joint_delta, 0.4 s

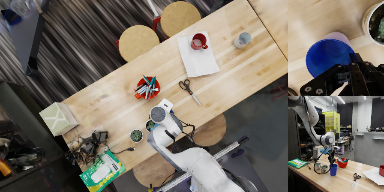R joints -9 4 10 -135 -8 136 32, 490 -4 85, -8 -8 -99, 42 90 -11, 6. Camera 544 82 1439, 7 -5 -100, -55 -83 0

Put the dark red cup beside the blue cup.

R500501498490489529509528
